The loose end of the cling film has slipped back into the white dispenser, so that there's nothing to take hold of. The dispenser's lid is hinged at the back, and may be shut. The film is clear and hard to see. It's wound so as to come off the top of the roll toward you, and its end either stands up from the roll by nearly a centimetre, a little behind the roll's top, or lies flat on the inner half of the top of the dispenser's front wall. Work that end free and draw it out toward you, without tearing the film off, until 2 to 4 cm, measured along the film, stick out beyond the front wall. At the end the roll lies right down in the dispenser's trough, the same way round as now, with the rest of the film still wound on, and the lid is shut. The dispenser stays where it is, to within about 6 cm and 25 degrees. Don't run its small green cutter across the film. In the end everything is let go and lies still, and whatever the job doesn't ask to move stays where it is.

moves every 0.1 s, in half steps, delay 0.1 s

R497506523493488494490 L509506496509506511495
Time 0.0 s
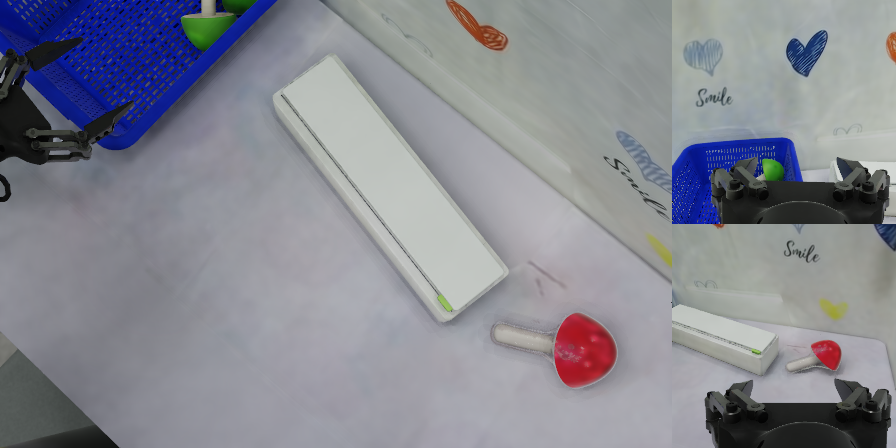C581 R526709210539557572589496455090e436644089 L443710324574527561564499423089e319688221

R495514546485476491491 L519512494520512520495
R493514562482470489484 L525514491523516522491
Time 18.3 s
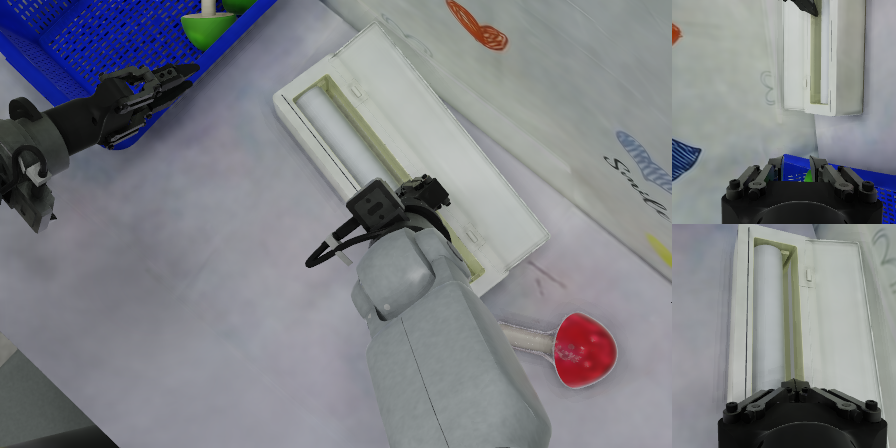C581 R522752300505588547575466557001e529611210 L462720325568550553461587469031e329698256

R496502500
R493492499
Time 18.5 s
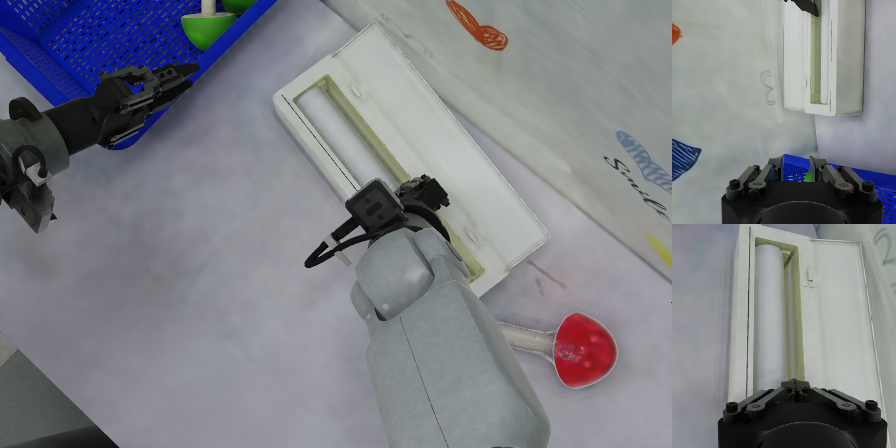C581 R522752300505588546575466557001e529611210 L462720325568550553461587469031e329698256

R492482497
R489474496
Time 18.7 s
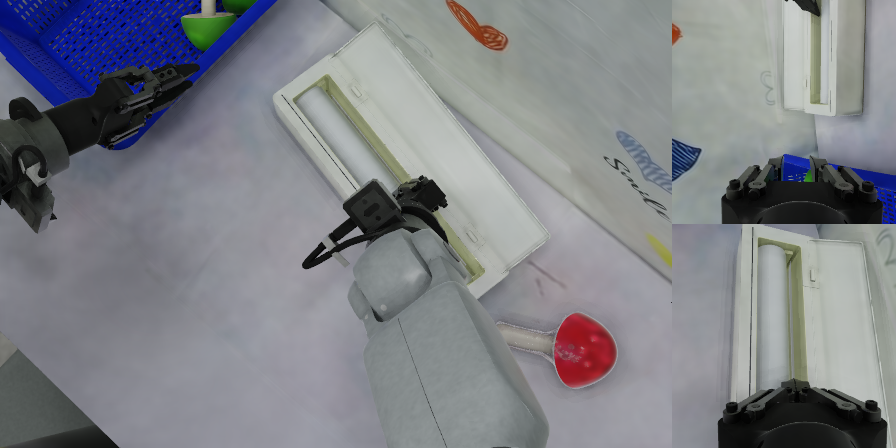C581 R521752300505589546574466557001e529611210 L462720325568550553461587469031e329698256

R491472495504500498499
R483476488505500496499
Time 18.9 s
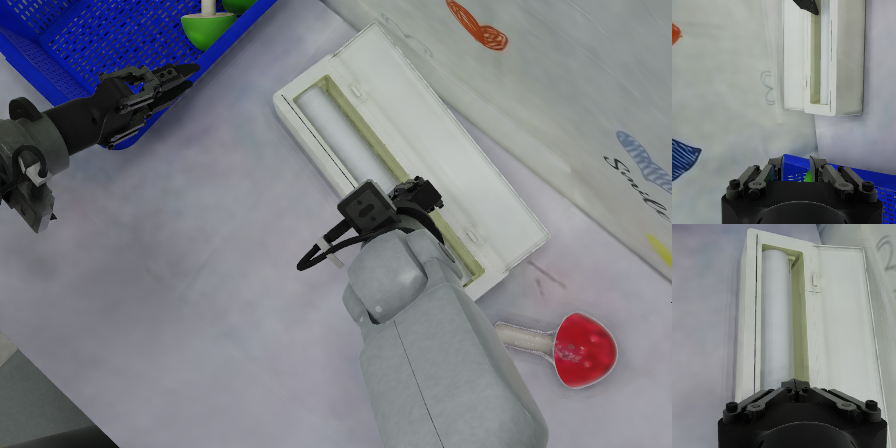C581 R519749299505588547574465557001e529609209 L462720325568550553461587469031e329698256

R477480482506500493499
R470484478507500490499
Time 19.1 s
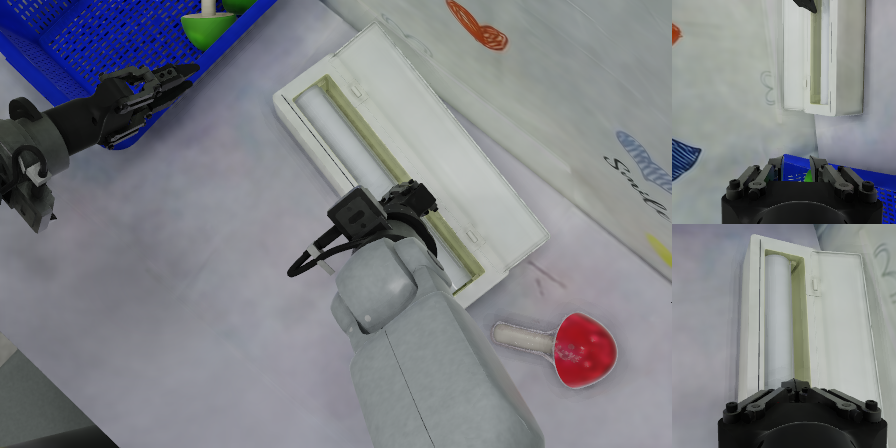C581 R518748298507587548574463557001e529608208 L462720325568550553461587469031e329698256

R469488475510500489499
R465496472511500486499e510520484
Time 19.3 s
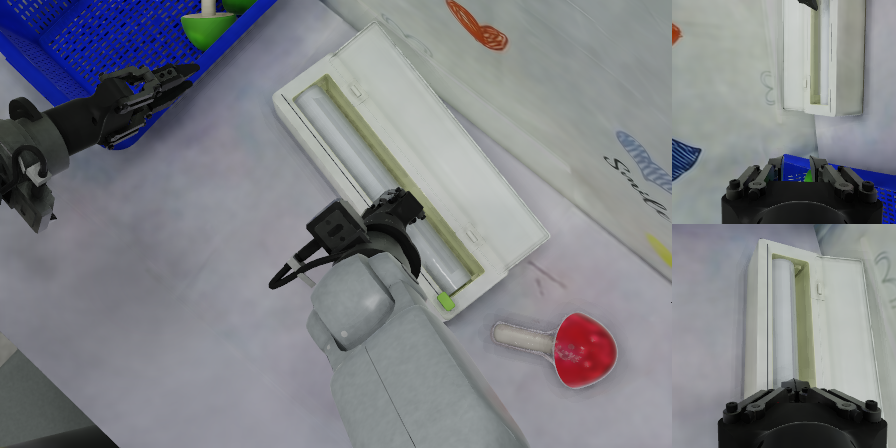C581 R516746296511585551572458555001e530608207 L462720325568550553461587469031e329698256

R462502469511500486499e508528490
R470506476506500493499
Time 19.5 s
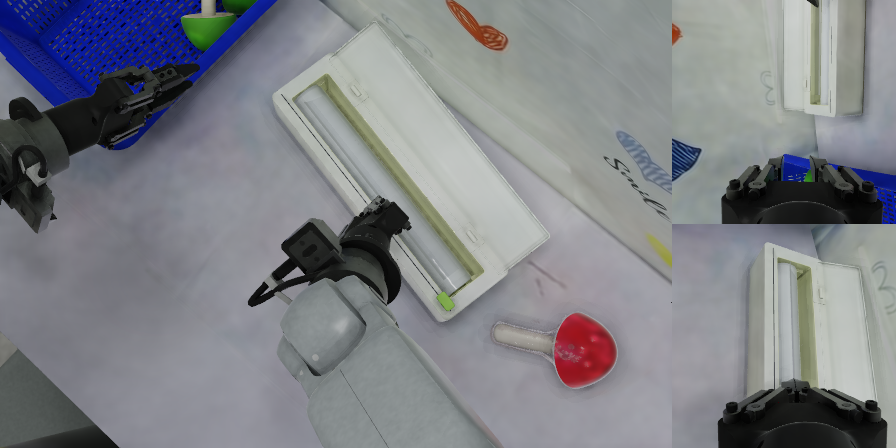C581 R513745294517582555569451553001e530609206 L462720325568550553461587469031e329698256

R475508478503498497499
R482506484506500493500
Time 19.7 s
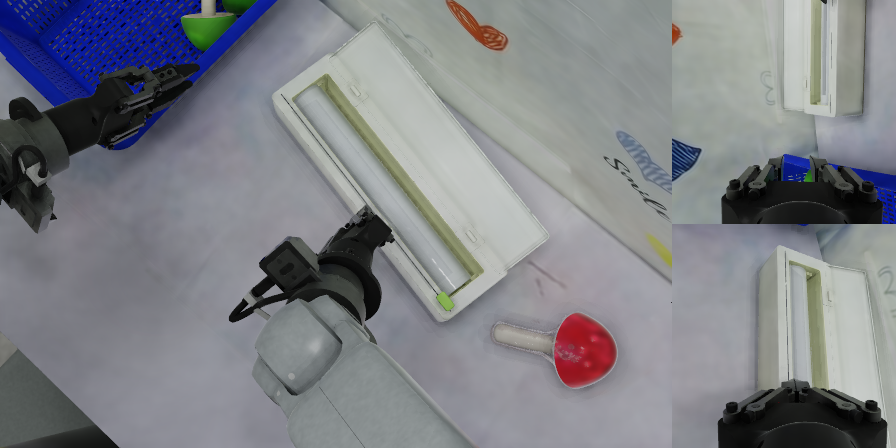C581 R510745292519580557567447552001e531612206 L462720325568550553461587469031e329698256

R478508479506500493500
R482510484
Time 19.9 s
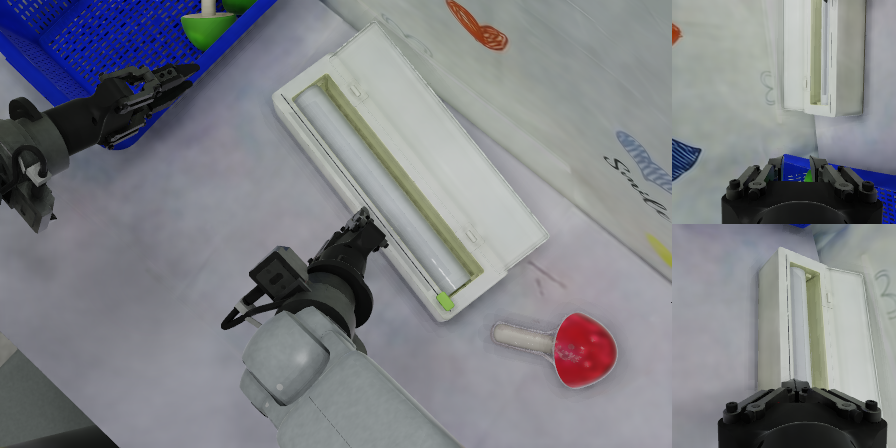C581 R509745291521578559566444550001e531613207 L462720325568550553461587469031e329698256

R486508489501498497500
R489504490502500495500
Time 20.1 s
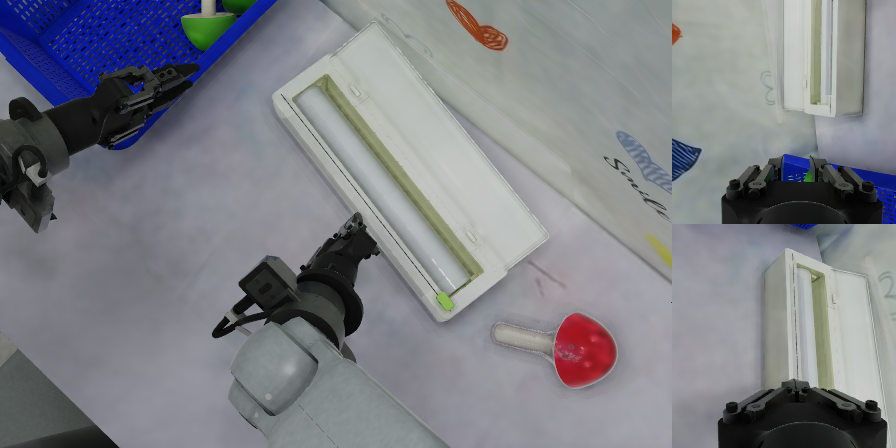C581 R508746290522577560565443549001e531615207 L462720325568550553461587469031e329698256

R485506487502500495500
R483510486
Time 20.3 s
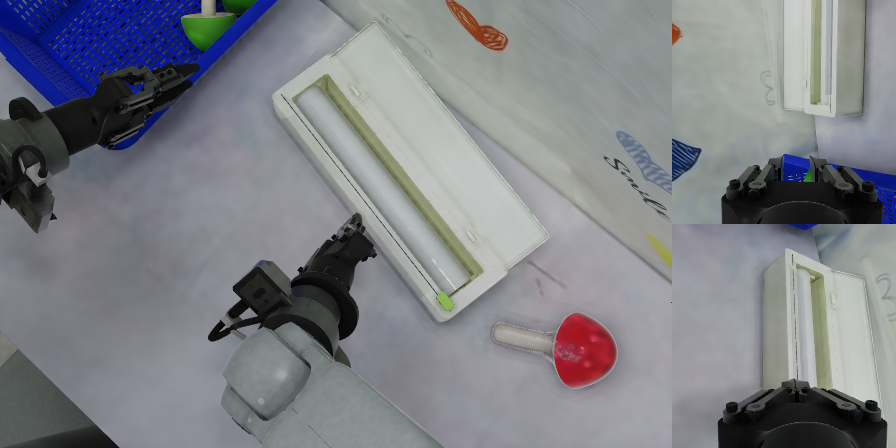C581 R507746290524576561564441549001e531616207 L462720325568550553461587469031e329698256

R483508488501498497500e492506517
R486506489503498497500e491504519
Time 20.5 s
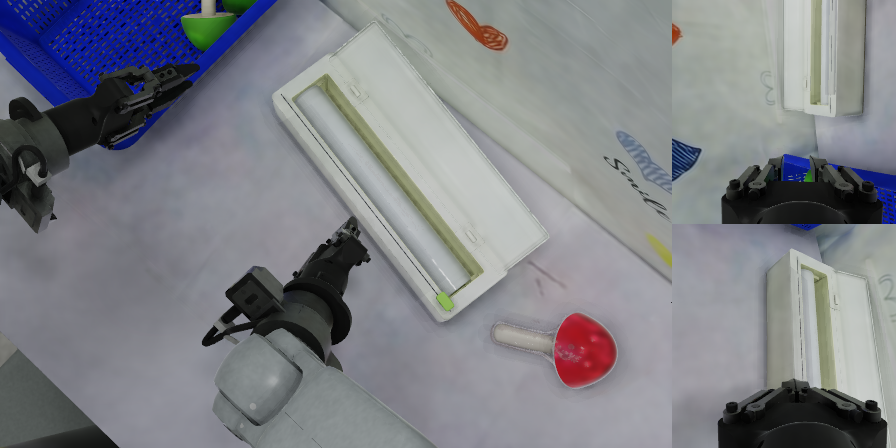C581 R506746289525575561563440548001e531617208 L462720325568550553461587469031e329698256

R490506492
R492506493
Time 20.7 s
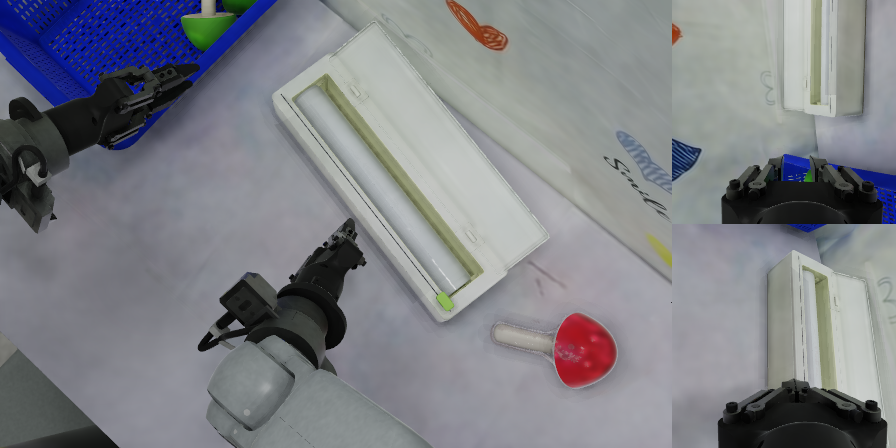C581 R505747288525574562562438548001e530617210 L462720325568550553461587469031e329698256

R496504495
R497502497
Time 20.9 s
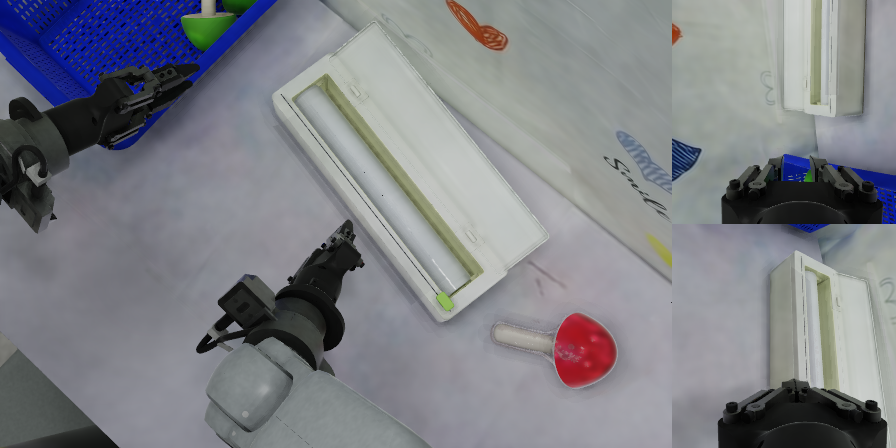C581 R505747288525574562562438548001e530617210 L462720325568550553461587469031e329698256

R497502497
R497502497
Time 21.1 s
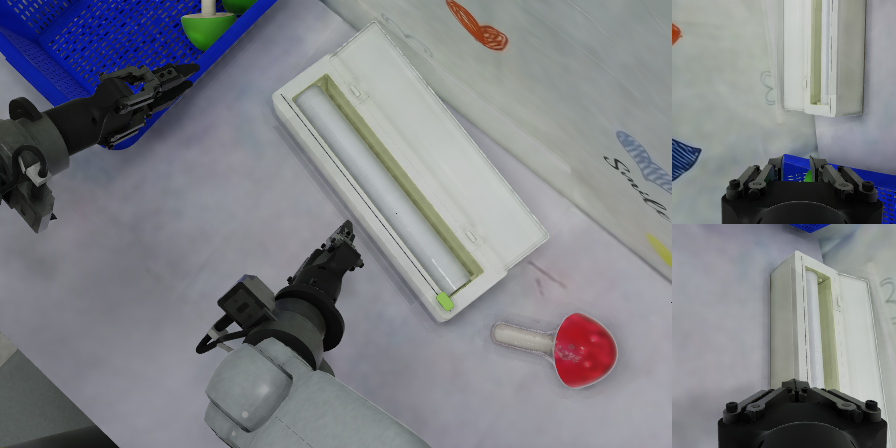C581 R505747288525574562562438548001e530617210 L462720325568550553461587469031e329698256

hold
hold
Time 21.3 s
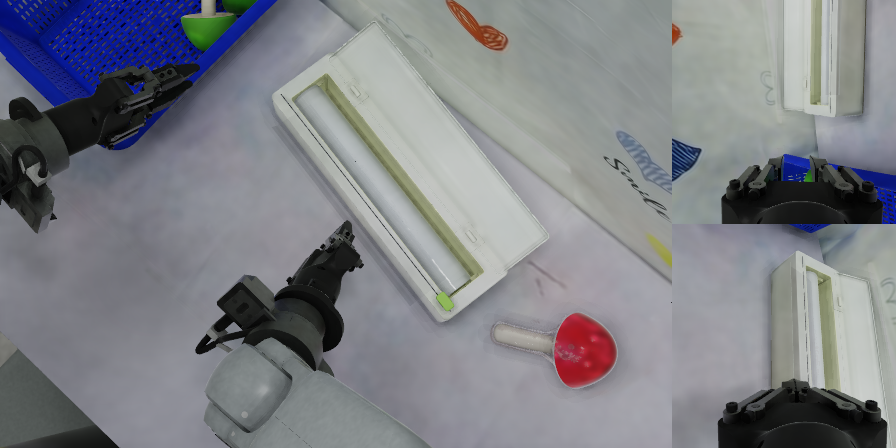C581 R505747288525574562562438548001e530617210 L462720325568550553461587469031e329698256

hold
R494502496
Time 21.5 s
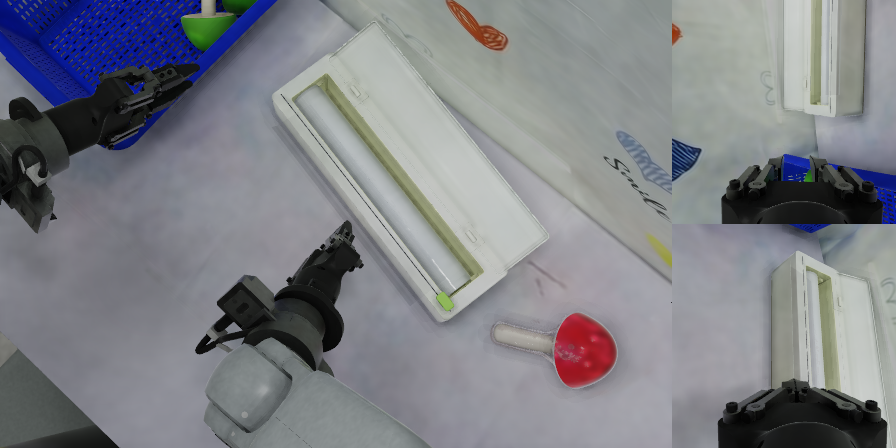C581 R505747288525574562562438548001e530617210 L462720325568550553461587469031e329698256

R490502493
R493502494
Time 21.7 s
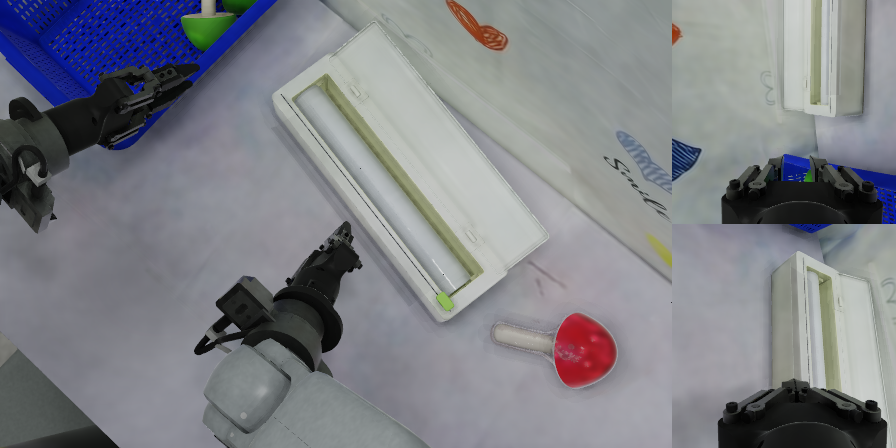C581 R504747287525574562562438548001e530618210 L462720325568550553461587469031e329698256

hold
R499498498500500500514
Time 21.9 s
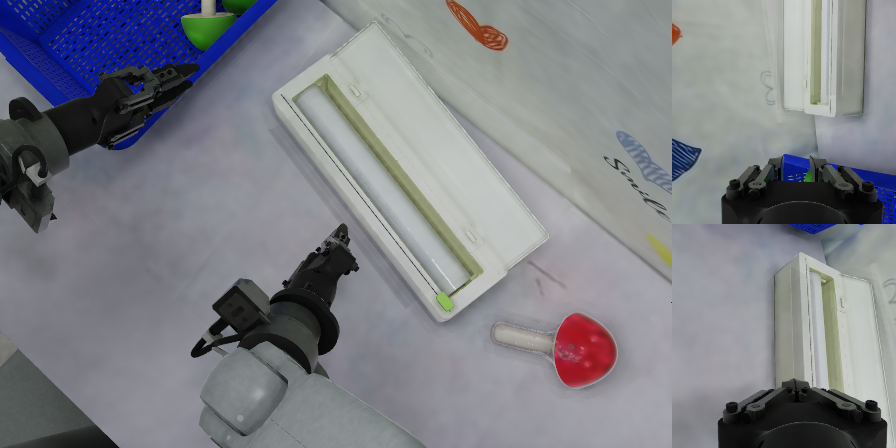C581 R504747287525574562563439548001e530618210 L462720325568550553461587469031e329698256

R498496496500500500514
R498482490500500500511
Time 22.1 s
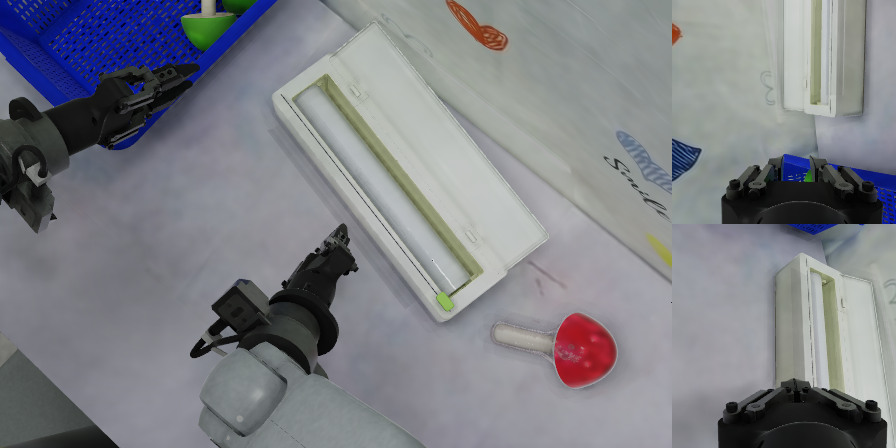C581 R503747287524574562563439548006e530618210 L462720325568550553461587469031e329698256

R501470487
R504450480e502456484
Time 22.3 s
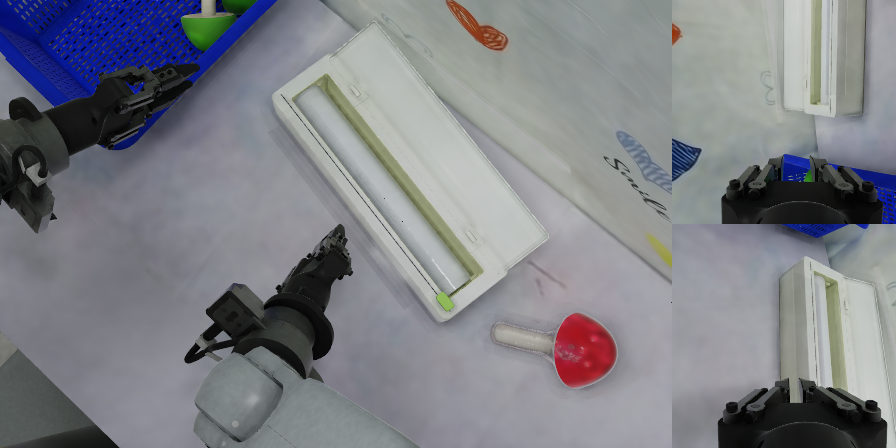C581 R501745285524575562563439549013e530615209 L462720325568550553461587469031e329698256

R505438476e501444478
R530448480507508510500
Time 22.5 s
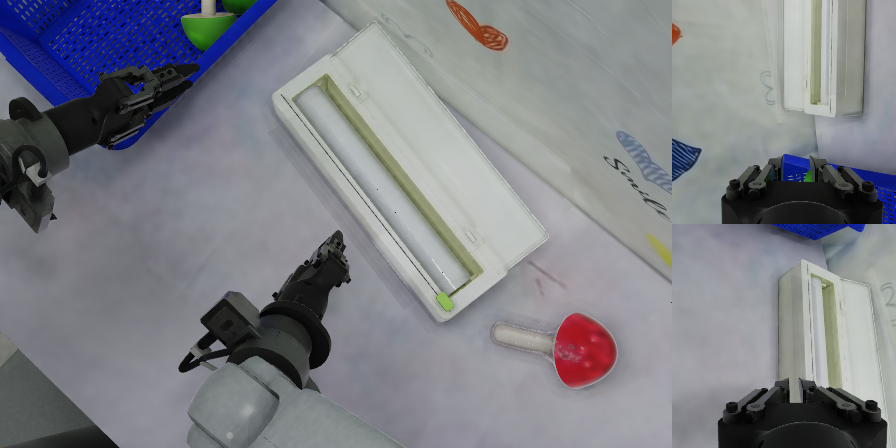C581 R501741282524575562563440549013e530612207 L462720325568550553461587469031e329698256

R557466481510514522500
R585482475512518526500
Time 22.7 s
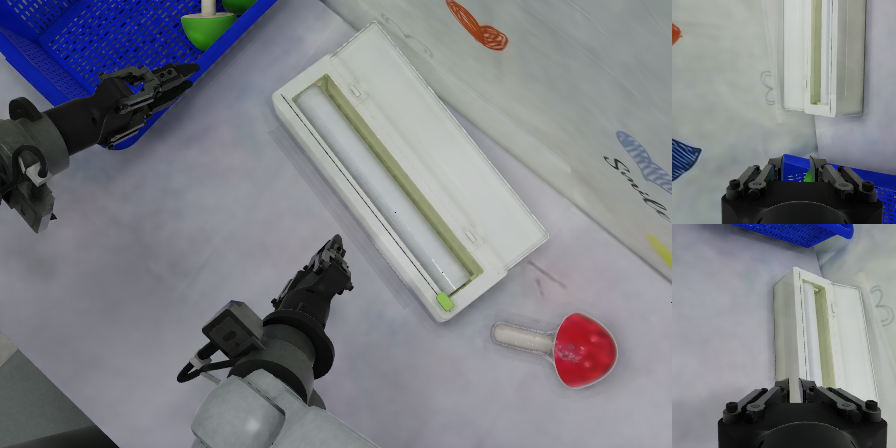C581 R502737280520575563568443547013e532608202 L462720325568550553461587469031e329698256

R593484478514520527500
R574490484509516516500e516500414
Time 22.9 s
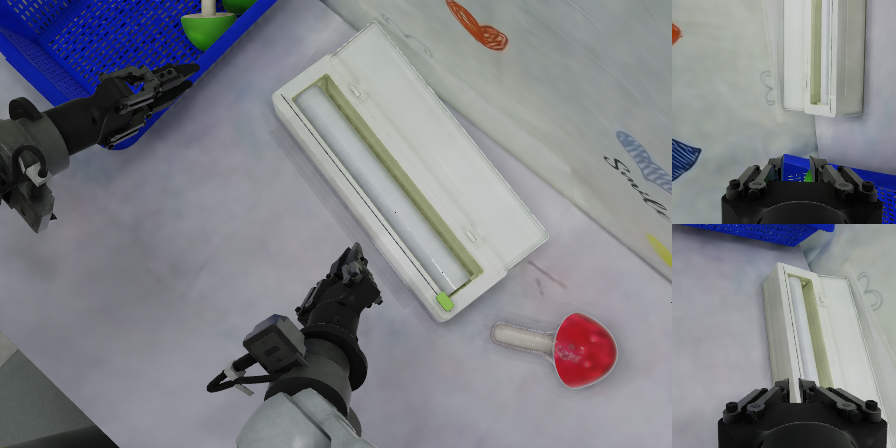C581 R508736278515575565576449541013e534606192 L462720325568550553461587469031e329698256

R573490487509516516496e511506414
R574490484513516525500
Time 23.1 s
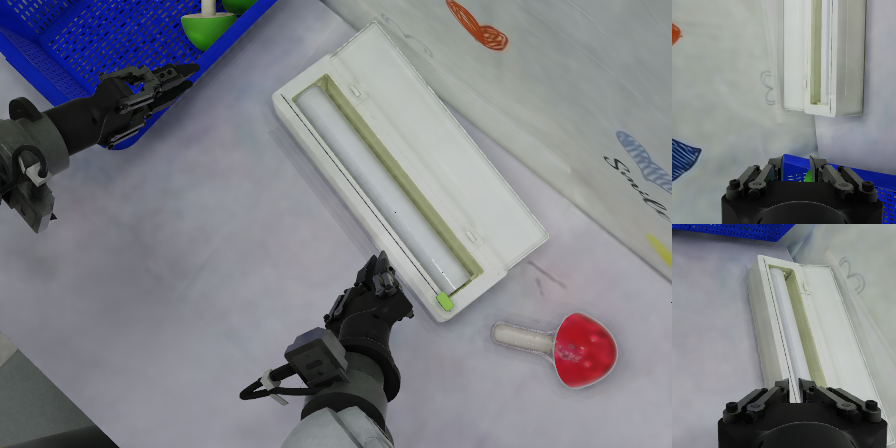C581 R513736276513574566581453536013e536606183 L462720325568550553461587469031e329698256

R570492486509514516500
R575494481509516516500
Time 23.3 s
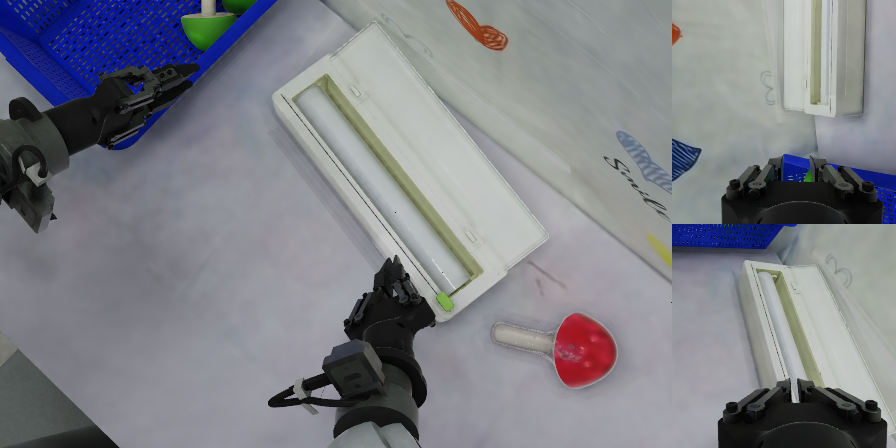C581 R519735275510572569586459531010e536606175 L462720325568550553461587469031e329698256

R572490485513516525500
R571494483507516516500
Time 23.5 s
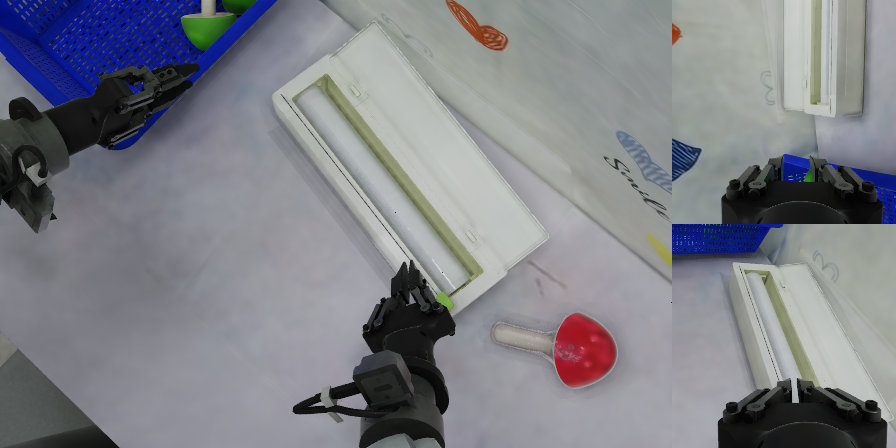C581 R523735274506570571590466526009e536607170 L462720325568550553461587469031e329698256

R573492482507516516500
R573490482513516525500
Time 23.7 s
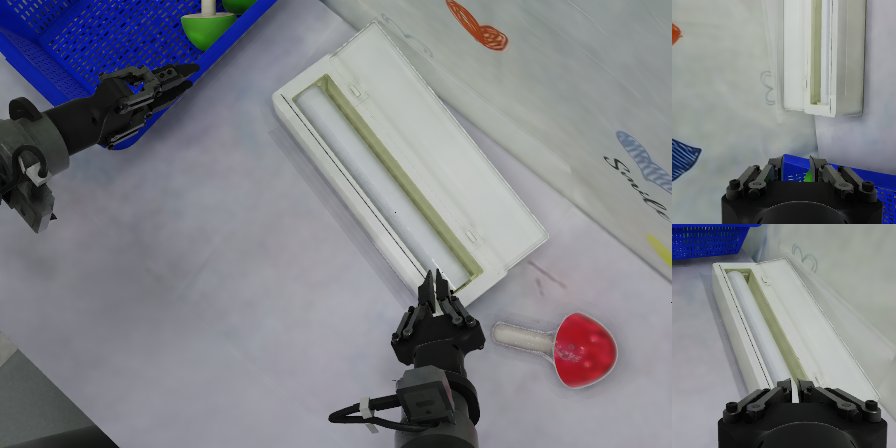C581 R529734272503569573594474521009e536608162 L462720325568550553461587469031e329698256

R571494483509514516500
R570500479507514516500
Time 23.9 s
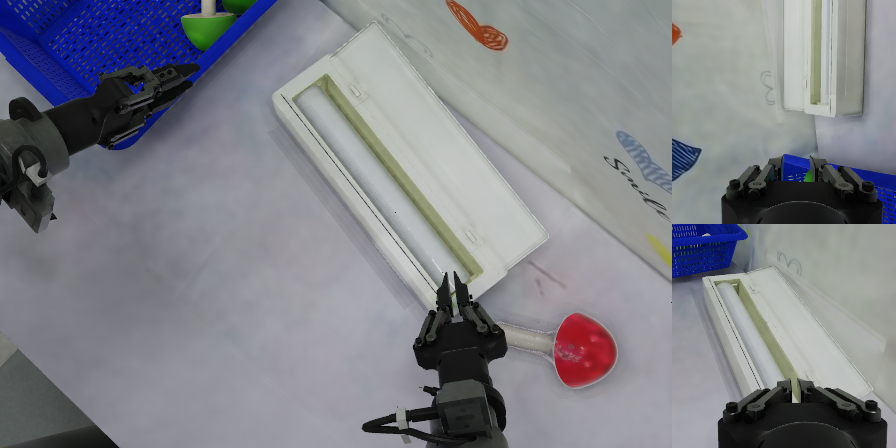C581 R534734271502566575596479516009e536609159 L462720325568550553461587469031e329698256

R571498481512516526500
R567500483507514516500e494524463
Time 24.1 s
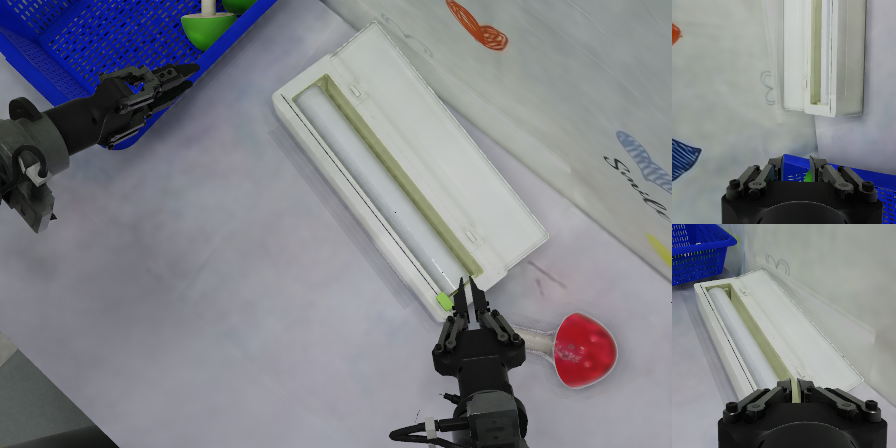C581 R541733269499563578599489510009e535611155 L462720325568550553461587469031e329698256

R562510487507512515491e499528483
R564516495510514522491
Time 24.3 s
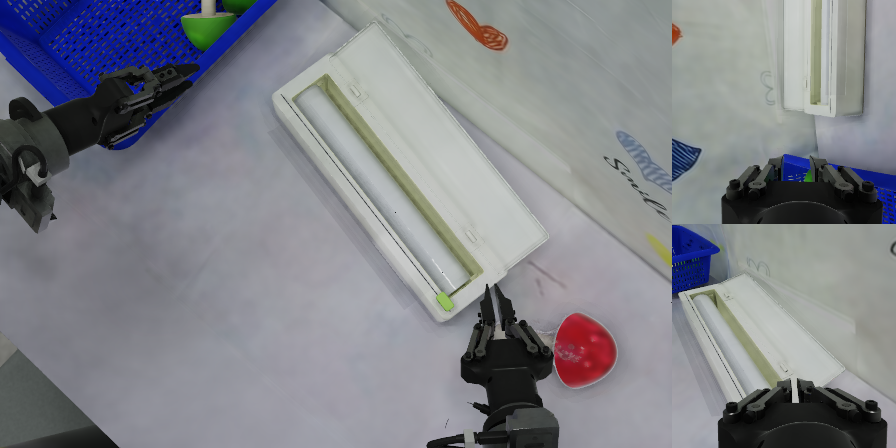C581 R544733268498562579599493508007e535613153 L462720325568550553461587469031e329698256

R575538501505510511500
R564554511
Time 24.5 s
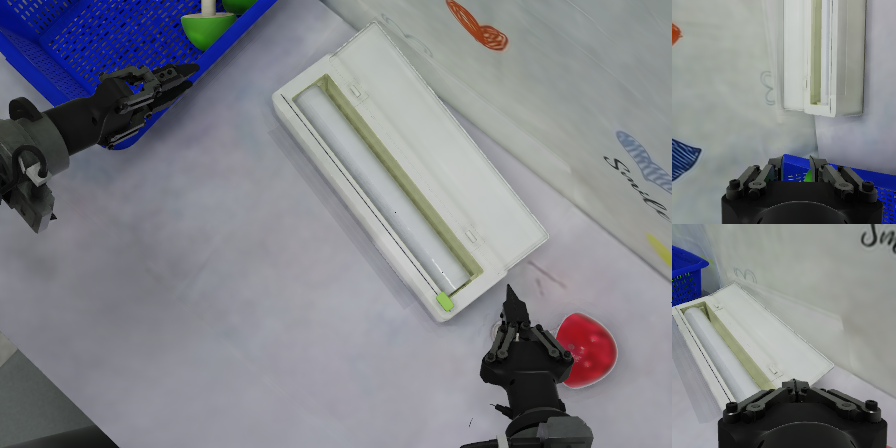C581 R550735268497559581600500503000e536616155 L462720325568550553461587469031e329698256

R543548518
R538550520
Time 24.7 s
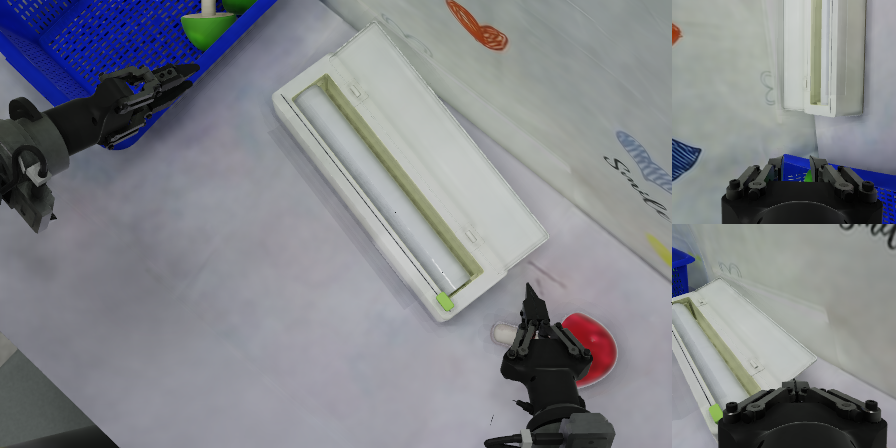C581 R556740270498559581600500503000e537620159 L462720325568550553461587469031e329698256

R539554528
R533550525
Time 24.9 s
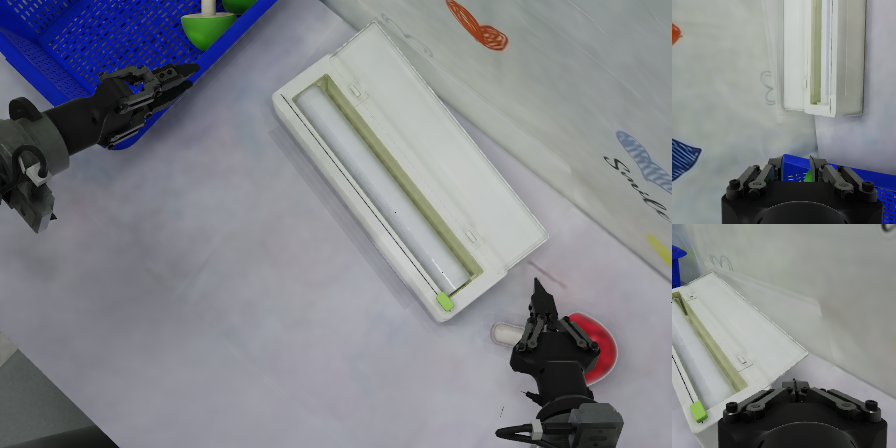C581 R559745272498559581600500503000e538623165 L462720325568550553461587469031e329698256

R517546532
R508544542
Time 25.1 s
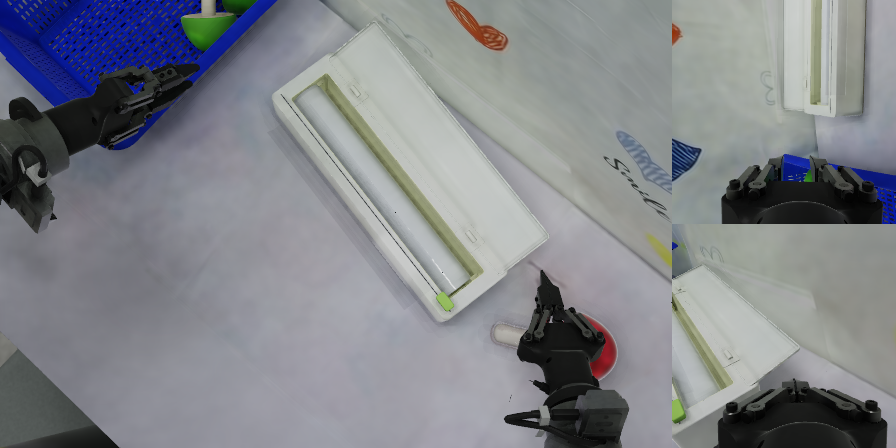C581 R562749274498559581600500503000e538627170 L462720325568550553461587469031e329698256

R495532548
R489518544
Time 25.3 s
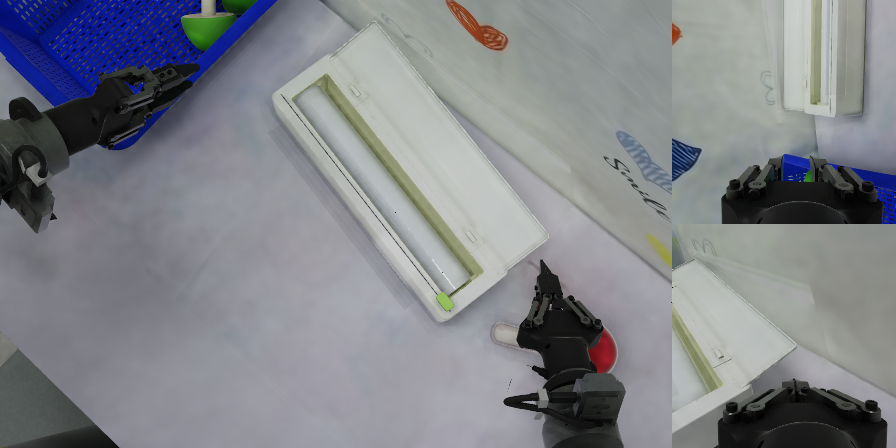C581 R562753279498559581600500503000e538631174 L462720325568550553461587469031e329698256

R493494529
R498478516
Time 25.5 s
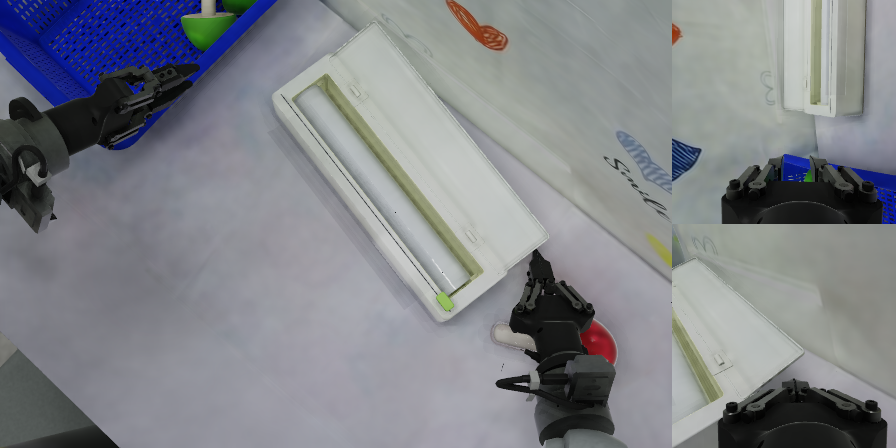C581 R560755283497559581600500503000e538632178 L462720325568550553461587469031e329698256

R501460506
R502450504e503472468
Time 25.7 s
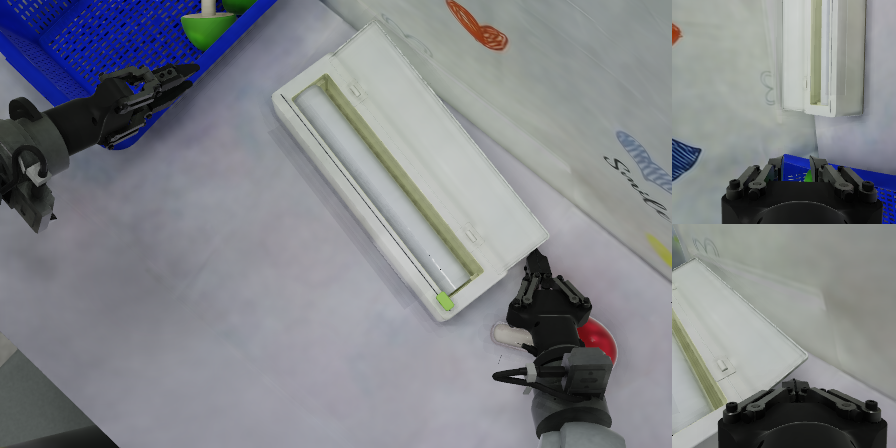C581 R559752283498560580600500503000e538630177 L462720325568550553461587469031e329698256

R496444500e502468460
R491438500
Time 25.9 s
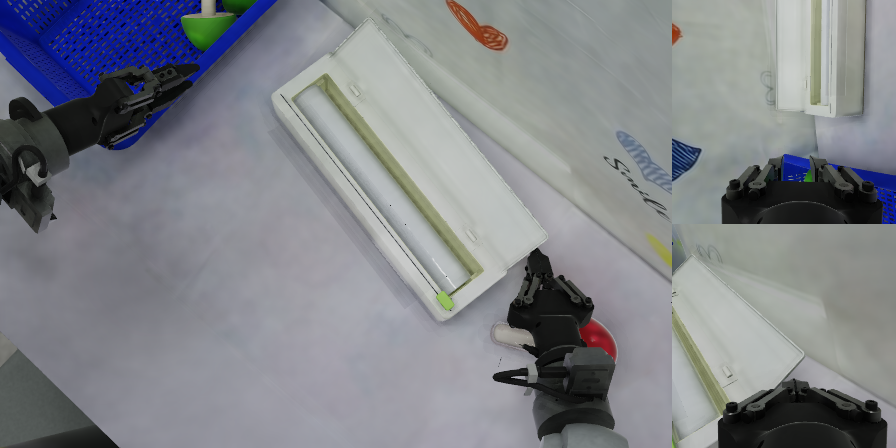C581 R559749283498560580600500503000e538628174 L462720325568550553461587469031e329698256

R480438494
R470440487
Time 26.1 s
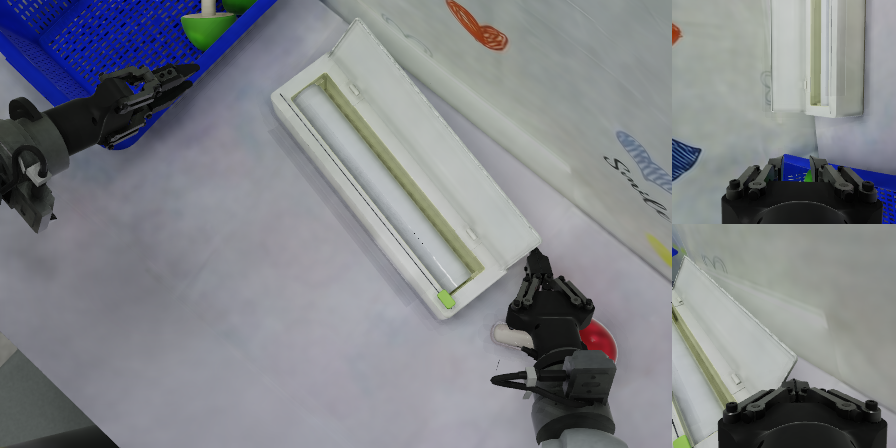C581 R557744282498560580600500503000e538624170 L462720325568550553461587469031e329698256

R460448479
R456456476
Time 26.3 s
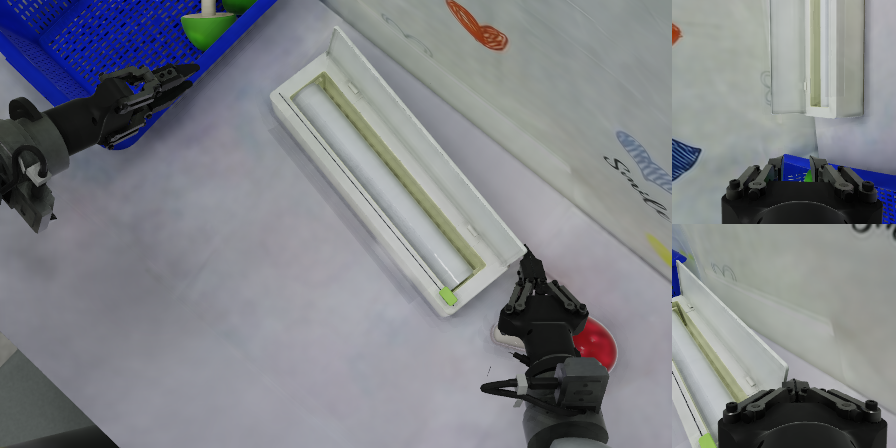C581 R554740280498560580600500503000e538621166 L462720325568550553461587469031e329698256

R455470472
R454480470
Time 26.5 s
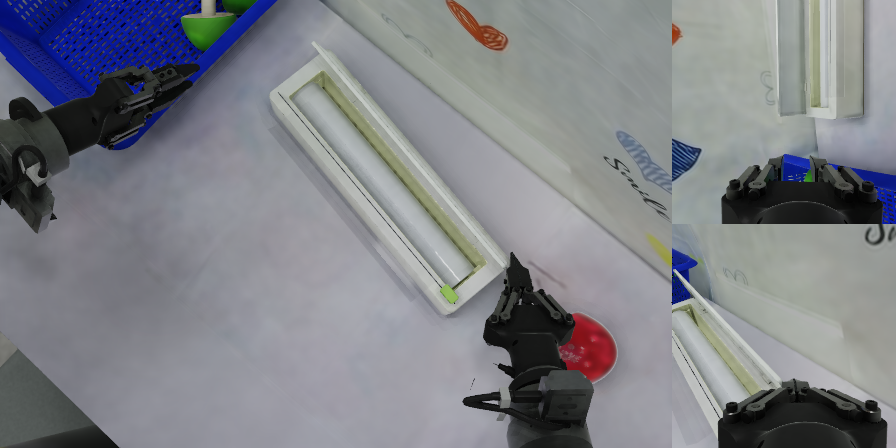C581 R547736277497559580600500504000e537618160 L462720325568550553461587469031e329698256

R464490459
R468492453
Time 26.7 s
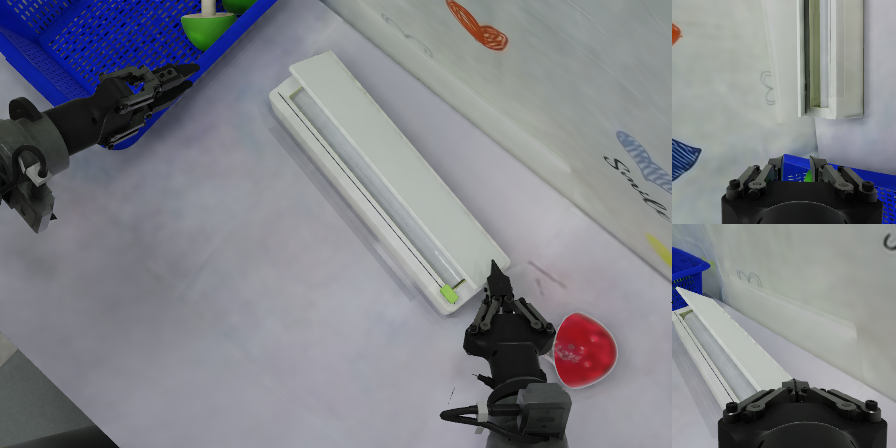C581 R543735274497559581600500504000e536617157 L462720325568550553461587469031e329698256

R480484456500506500514e483500433
R488476459500506500508e479500428
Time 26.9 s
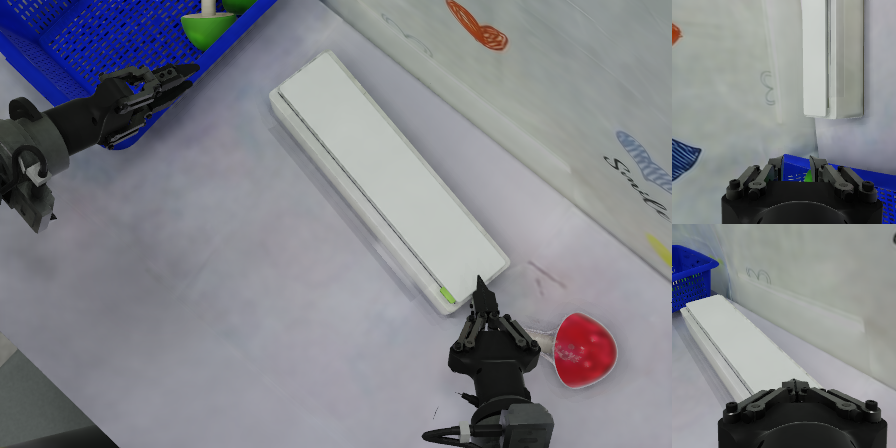C581 R539735270497560580600500504001e535617152 L462720325568550553461587469031e329698256

R496470471500510500525
R497474479497516499519
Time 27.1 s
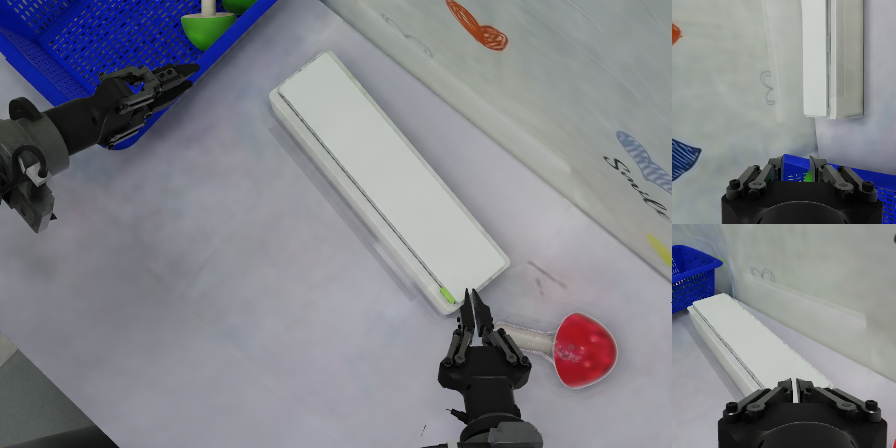C581 R538733266499560580600500502010e534617146 L462720325568550553461587469031e329698256

R491472484497516499535
R487472486498514501525
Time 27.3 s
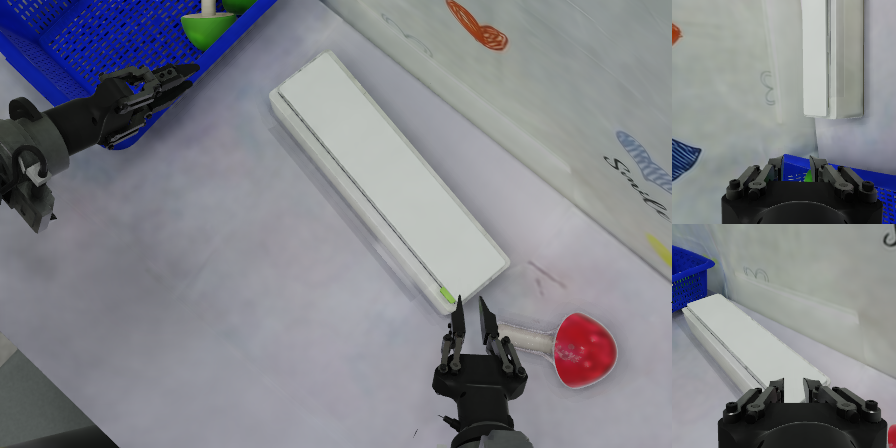C581 R537731264503561579600500496027e532617142 L462720325568550553461587469031e329698256

R491474484498514501536
R491476484496514500525
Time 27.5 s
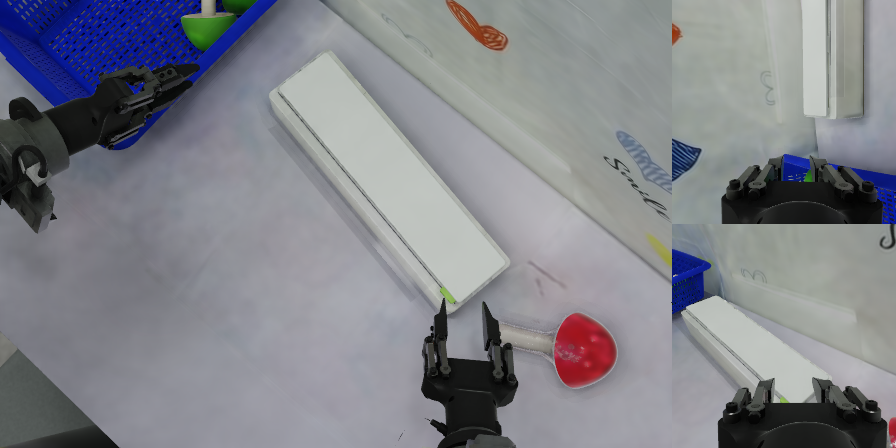C581 R535729263507562578600500492048e530617138 L462720325568550553461587469031e329698256

R489476485496514500537
R487472486498514501525
